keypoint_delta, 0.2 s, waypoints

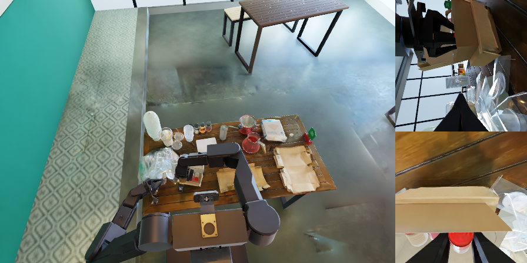R -102 1211 462, 2 99 16, -98 -2 22, 24. L -244 1187 430, 81 18 56, -14 98 -10, 0. Camera 1298, -2 84 55, 100 2 0

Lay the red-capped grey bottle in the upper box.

R499507500490499508518500502 L500500500500500500500500500
